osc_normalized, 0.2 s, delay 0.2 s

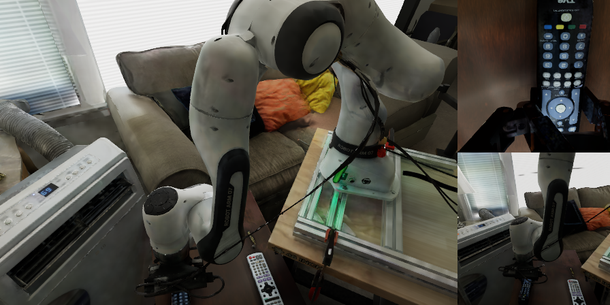R 320 449 20, 0 0 -100, 80 61 0, 49. Camera 39 697 765, 36 -69 -63, -89 -46 0

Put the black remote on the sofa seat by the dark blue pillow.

[0.009, -0.063, 0.187, 0.000, 0.000, 0.000, 0.80]
